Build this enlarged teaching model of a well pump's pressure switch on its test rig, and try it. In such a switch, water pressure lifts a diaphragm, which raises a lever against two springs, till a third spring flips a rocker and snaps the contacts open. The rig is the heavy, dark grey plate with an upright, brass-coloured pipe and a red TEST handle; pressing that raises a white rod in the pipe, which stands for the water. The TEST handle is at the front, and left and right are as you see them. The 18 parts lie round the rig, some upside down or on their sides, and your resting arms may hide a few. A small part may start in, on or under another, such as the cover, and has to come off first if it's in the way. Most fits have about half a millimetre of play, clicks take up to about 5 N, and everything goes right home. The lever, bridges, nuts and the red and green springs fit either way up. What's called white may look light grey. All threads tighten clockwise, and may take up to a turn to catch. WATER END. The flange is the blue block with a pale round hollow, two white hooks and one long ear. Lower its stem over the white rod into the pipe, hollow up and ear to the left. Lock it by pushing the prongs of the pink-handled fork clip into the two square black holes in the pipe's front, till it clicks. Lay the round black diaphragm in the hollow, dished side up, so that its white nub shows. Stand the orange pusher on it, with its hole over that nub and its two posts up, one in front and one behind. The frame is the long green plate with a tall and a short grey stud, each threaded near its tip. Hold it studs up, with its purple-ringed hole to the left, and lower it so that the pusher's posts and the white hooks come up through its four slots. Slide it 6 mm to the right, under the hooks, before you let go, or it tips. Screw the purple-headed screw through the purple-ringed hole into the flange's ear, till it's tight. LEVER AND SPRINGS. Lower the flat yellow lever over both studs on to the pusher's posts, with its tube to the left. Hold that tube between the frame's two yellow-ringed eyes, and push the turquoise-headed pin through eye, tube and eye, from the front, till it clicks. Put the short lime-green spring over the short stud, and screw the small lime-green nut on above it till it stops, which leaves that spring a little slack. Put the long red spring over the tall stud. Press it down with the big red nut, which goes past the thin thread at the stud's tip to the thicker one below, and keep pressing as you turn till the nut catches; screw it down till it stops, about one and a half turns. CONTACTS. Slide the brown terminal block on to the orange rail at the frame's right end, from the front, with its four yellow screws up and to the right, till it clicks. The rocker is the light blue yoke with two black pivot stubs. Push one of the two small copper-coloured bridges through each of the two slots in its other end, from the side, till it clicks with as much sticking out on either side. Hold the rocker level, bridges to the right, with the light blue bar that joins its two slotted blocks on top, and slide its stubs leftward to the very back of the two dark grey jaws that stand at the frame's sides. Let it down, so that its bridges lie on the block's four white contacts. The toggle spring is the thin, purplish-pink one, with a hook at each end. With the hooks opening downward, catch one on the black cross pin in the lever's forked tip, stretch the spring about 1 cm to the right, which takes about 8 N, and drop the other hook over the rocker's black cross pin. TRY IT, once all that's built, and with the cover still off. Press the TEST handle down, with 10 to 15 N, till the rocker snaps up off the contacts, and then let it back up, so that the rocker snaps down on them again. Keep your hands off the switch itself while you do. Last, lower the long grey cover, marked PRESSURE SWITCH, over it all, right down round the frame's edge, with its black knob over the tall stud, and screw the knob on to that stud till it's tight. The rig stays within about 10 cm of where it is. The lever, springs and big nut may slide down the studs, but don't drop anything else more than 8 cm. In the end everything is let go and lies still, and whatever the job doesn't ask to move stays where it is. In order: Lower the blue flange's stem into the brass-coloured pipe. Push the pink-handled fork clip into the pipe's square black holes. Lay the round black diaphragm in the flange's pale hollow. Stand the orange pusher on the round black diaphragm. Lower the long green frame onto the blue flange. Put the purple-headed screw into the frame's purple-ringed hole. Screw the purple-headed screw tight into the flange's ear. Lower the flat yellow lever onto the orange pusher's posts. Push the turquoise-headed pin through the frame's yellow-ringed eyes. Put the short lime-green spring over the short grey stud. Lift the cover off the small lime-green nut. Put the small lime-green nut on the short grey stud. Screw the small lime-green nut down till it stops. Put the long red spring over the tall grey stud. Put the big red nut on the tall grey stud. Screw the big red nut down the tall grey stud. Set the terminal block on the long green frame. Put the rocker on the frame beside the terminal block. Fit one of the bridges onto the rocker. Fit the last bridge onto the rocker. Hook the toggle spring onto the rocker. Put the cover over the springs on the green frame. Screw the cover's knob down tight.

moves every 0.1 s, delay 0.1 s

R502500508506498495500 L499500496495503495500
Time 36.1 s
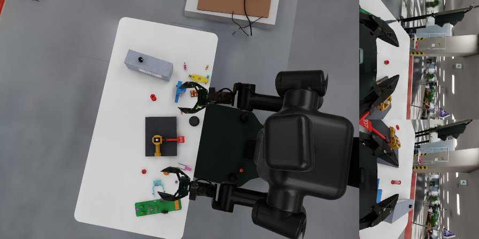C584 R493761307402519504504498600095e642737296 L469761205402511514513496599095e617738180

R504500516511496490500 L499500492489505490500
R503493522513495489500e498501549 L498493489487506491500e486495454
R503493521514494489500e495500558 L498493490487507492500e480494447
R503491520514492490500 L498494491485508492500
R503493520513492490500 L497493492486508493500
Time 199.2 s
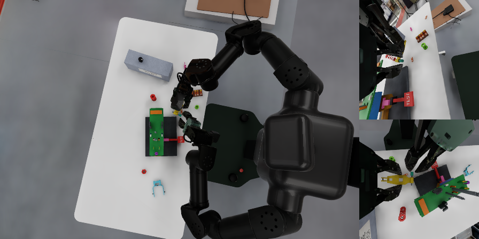C584 R501784300486594469408499538037e577713359 L503782286467582548463535414025e530725170

L498501501
hold
hold
hold
hold
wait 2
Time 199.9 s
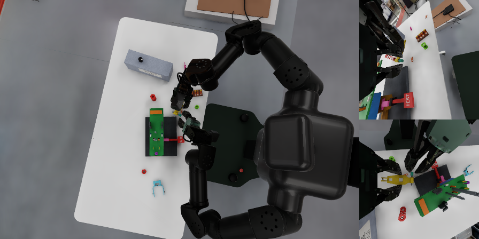C584 R501784300486594469408499538037e577713359 L502783287467582548463535414025e529725170

hold
L499501501500501500475
L499502501500500500475
L499501500500500500484
L500501500500500500489
L500501500500500500489
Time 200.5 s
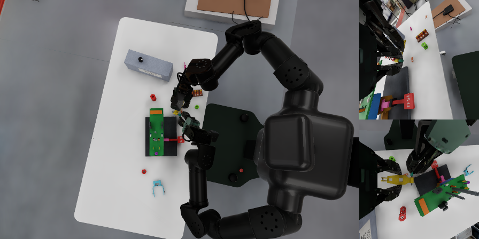C584 R501784300486594469408499538037e577713359 L502783287467581548462535414012e529725171

L500501500500500500489
L502501499
L504501498
L506501497
L507501496
L508501496
L510501496
R498500502 L510501496
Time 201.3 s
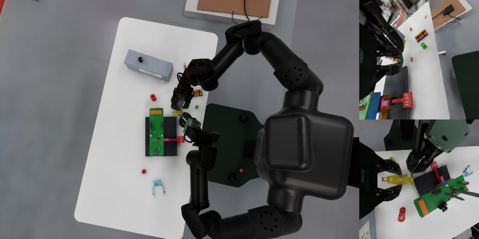C584 R501784300486594469407499538037e577713359 L503783286467581548462535414012e530725169

L509501496
L507501497
L507501497
L508501496
L507501496
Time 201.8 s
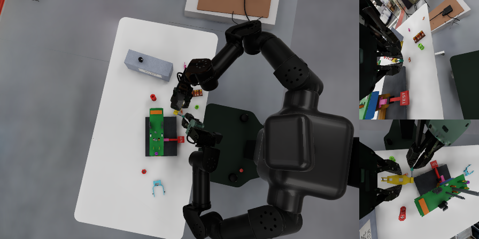C584 R501784300486594469408499538037e577713359 L507783285467581548462535414012e531726168

L507501496
L507501496
L507501497
L506500497
L507500496
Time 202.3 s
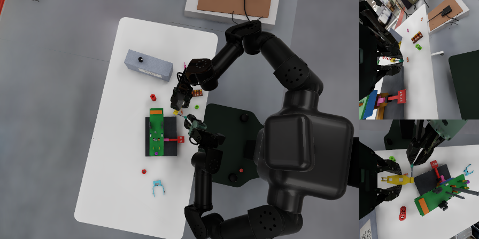C584 R500784300486594469408499538037e577713359 L510783284467581548462535414012e533726167

L506500496
L504500498
hold
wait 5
R499478496500498500490 L503481488502499501490
R497457494500496500490 L505461476503497501490
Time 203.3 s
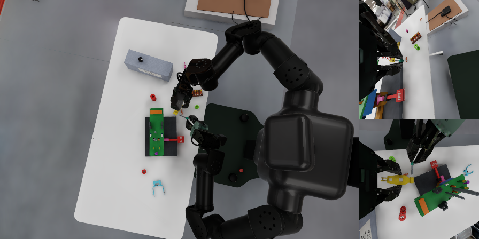C584 R501783300487594469407500538037e576712359 L512782282467581548462535414012e534726164

R489446491500495502490 L503452471505496501490
R489448490501496501490 L501452470506497501490
R487450483501495501490 L498457465506496501490
R484451480500494501490 L494458463506495501490
R480456475500493501490 L490463461507494501490
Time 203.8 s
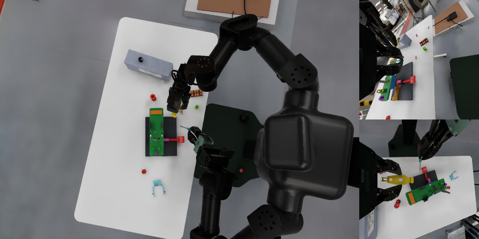C584 R498760294490594468405500531037e566703359 L513762267463577552467541415012e537717147

R477460472501494501490 L485465459509493502490e528456451
R479472473501494501490 L485476462508493501490e529456458
R479480476501495502490 L484483468506494501490
R481485477501495501490 L484486470506495501490
R488490485500497500490 L490491481504497501490
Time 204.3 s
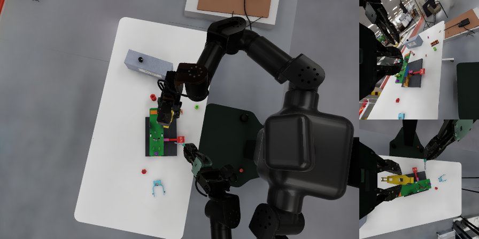C584 R488742279493594467402499518037e549692349 L506747246455568558477554419012e551693125

R487495485500497500490 L488496481504496501490
R483496478500496500490 L482494478508495501490
R480494472500495501490 L478497470507493501490
R487497485501497501490 L485501480503495501490
R487501485501496500490 L484504483505496501490
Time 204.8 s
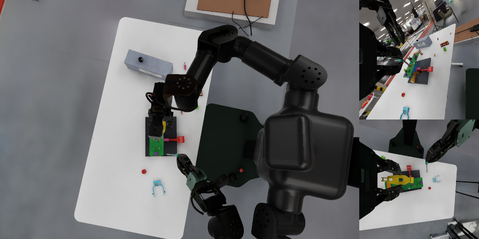C584 R481739268495594466401499511037e541689340 L498743236449560561482562424012e558676119

R482504477500494500490 L476503482509495502490
R480505472500493500490 L471508475508493502490
R484511480500494500490 L471512482510493503490
R489515488500495501490 L471515488511493503490
R492517493500496500490 L476516492509494503490
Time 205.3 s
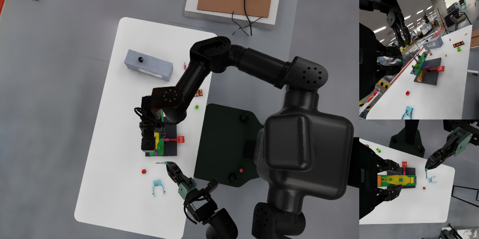C584 R474741256499594466400499500037e536688329 L486744227440548564485572432012e560673118

R496510496 L487509495504497502490
R498504500 L491509501504498501490
L488508505505498502490
L488510504504498502490
L490507503504498503490
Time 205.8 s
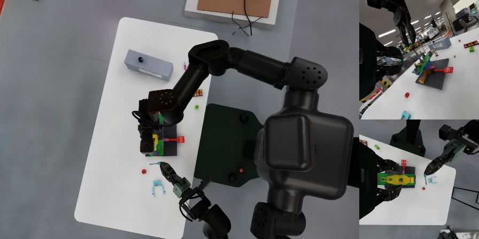C584 R472745254501594466400499496037e535690327 L478750227434537565486579441012e558684120

L492506502503499502490
L494506502503499501490
L493504502503499501490
L494505502502499501490
Re500495502 L494505502502499501490
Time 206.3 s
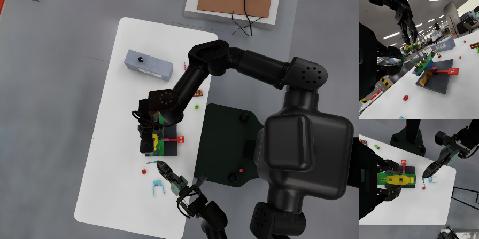C584 R472745254500594466400499496037e535690327 L474752228431531565484582445012e557690121

Re500494502 L496503502
R499498502 L498502500
hold
hold
hold
hold
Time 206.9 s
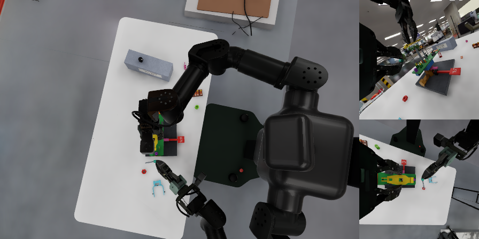C584 R472745254500594466400499496037e535688327 L473753228430530565484583446012e556693122

hold
hold
hold
R501501501
R502501502
R502504500
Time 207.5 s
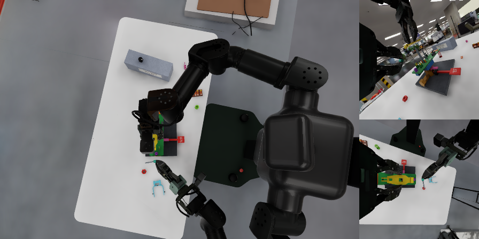C584 R472745255500594466400499496037e535688327 L473753228430530566484583446012e556693122

R501507499
R501507499
R501507499
R501508499
R501507499
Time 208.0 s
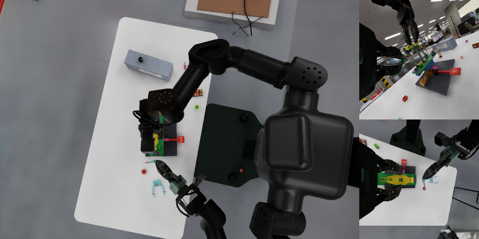C584 R472747255500594466400499496037e535689327 L473753228430530566484583446012e556693122

R500507500
R500507500
R501507500
R501507500
R500508500
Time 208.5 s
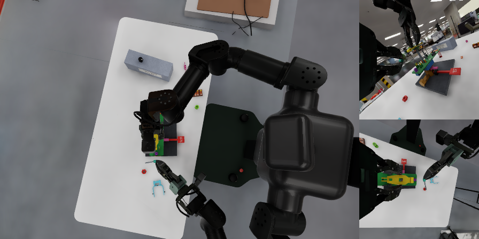C584 R472751255500594466400499496037e536691327 L473753228430530566484583446012e556693122

R500507500
R500507500
R500507499
R501507499e499498500
R501507499e499498500
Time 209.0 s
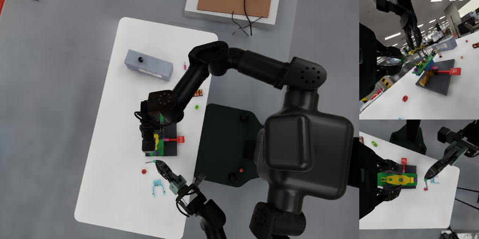C584 R472754255500594465400499496037e536693327 L473753228430530566484583446012e556693122

R500507501
R500506500
R501507500
R501508499
R500507500
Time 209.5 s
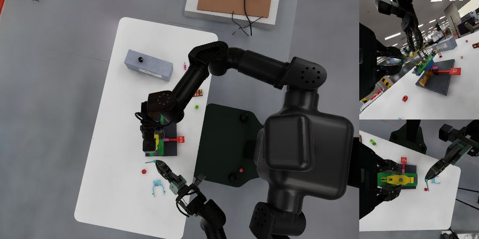C584 R472757255500594466400499496037e536693327 L473753228430530566484583446012e556693122

R500507500
R500507499
R501507499
R501507499
R500508499
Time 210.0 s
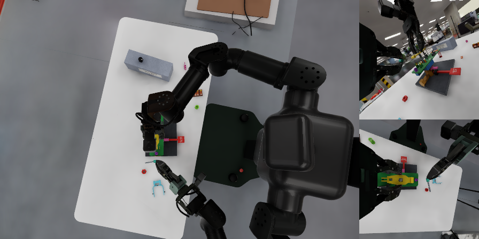C584 R472760255500594466400499496037e537694327 L473753228430530566484583446012e556693122

R500507499
R501507499
R501508499
R500507499
R500507499
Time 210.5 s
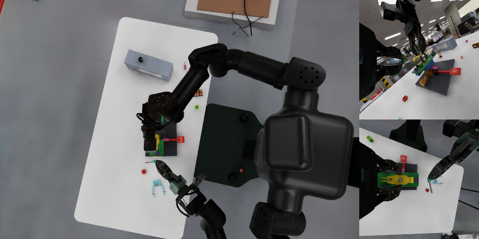C584 R472763255500594466400499496037e537696327 L473753228430530566484583446012e556693122

R500507499
R501507499
R500507499
R500508499
R501507499
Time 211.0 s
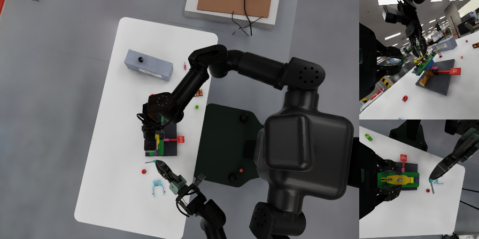C584 R472766255500594466400499496037e538697327 L473753228430530566484583446012e556693122

R501507499
R500508499
R500507499
R500504499e499497500
Re498496500
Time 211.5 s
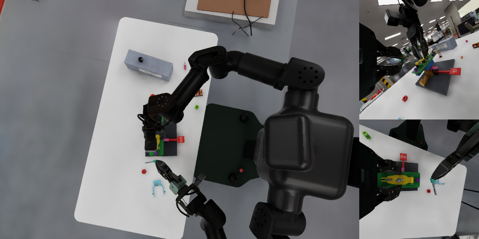C584 R472770255500594465400499496037e538699326 L473753228430530566484583446012e556693122

hold
hold
hold
L504492503494500496490
L509484506487501491490
L513475513485502492490
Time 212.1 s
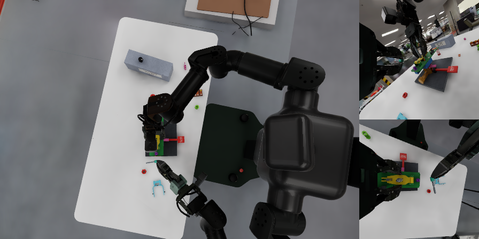C584 R472770255500594466400499496037e537698326 L474754228432539563490579440012e556691122

L516477515485502493490
L522485519485503494490
L523490521485503495490
L525500523485503494490
L525507522485503495490
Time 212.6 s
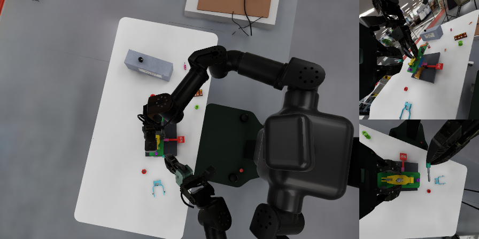C584 R472770255500594466400499496037e537698326 L484749236442566548498558418012e551692124

L515504516492502498490
L513513512494501498490
L514525508490500497490
L515528511490501496490
L508517507494500497490
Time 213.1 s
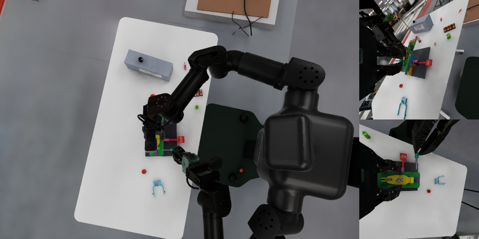C584 R472770255500594466400499496037e537698326 L492756242447577537500543410012e543705133

L502515503496500499490
L498517501497500500490
L499517500497499499490
L500514500497499499490e503510506
L501512500
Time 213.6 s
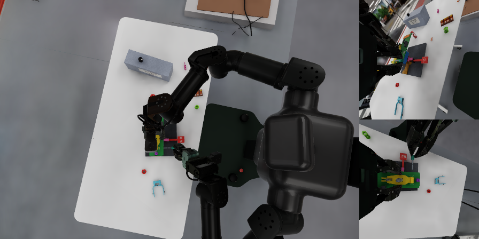C584 R472770255500594466400499496037e537698326 L493765244449581530501535406012e541712139

L499509499
L497505499
L495503500
L493502500
L491500500
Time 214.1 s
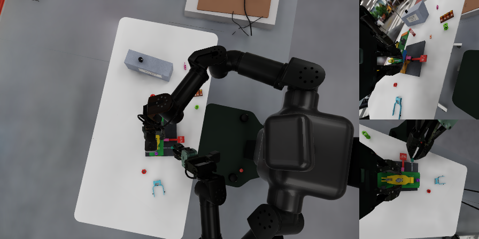C584 R472770255500594466400499496037e537698326 L492769244450581529501534406012e541714141

L494500500
L498499500
hold
hold
hold
hold
R500499500
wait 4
L499499499
L499498498
L498499499
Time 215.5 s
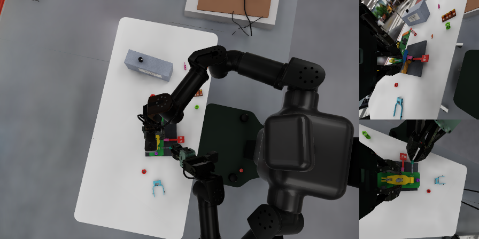C584 R472770255500594466400499496037e537698326 L490768244449581529501534406012e541714141

L497500500
L495501500
L495501500
L497501500
L499501501
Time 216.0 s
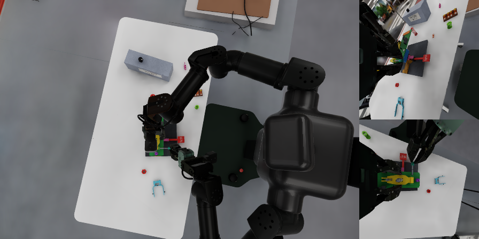C584 R472770255500594466400499496037e537698326 L489768243449581529501534406012e540713141

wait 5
L498500500
L496500500500501499490
L494499500
L493499499
L493499499
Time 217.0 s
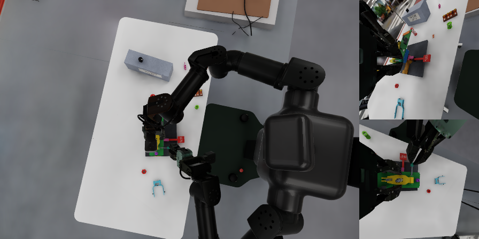C584 R472770255500594466400499496037e537698326 L487768244450582529501534406012e540712141

L494499500
L493499500
L492499500
L492500500
L492500500
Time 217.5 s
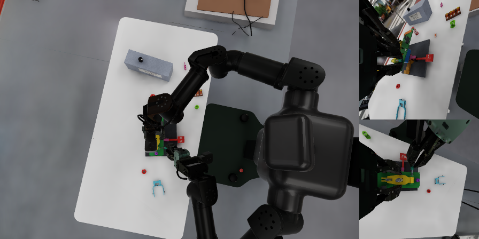C584 R472770255500594466400499496037e537698326 L484768244450582529501534406012e539712141

L492500500
L492499500
L493499500
L493499500
L500500500500500500490
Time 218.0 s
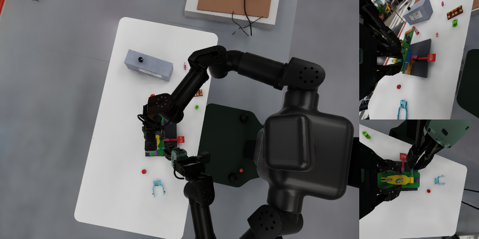C584 R472770255500594466400499496037e537698326 L482768244451582529500534406012e538712142

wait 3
L500498499
L500496499500498501490
L498497499
L495498500
L493498500
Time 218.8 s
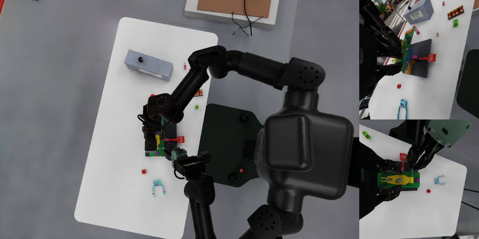C584 R472770255500594466400499496037e537698326 L482768244451582528502534406012e538712142

L493498499
L493498499
L493498499
L494498499
L494497500
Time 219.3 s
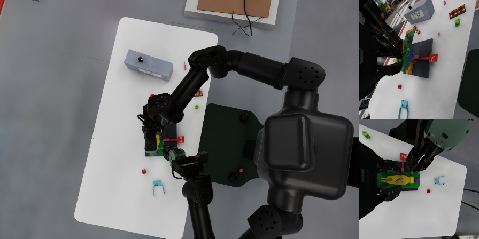C584 R472770255500594466400499496037e537698326 L480768244451582529501534406012e537712142

L493497500
L493497499
L493496499
L493496499
L493496499
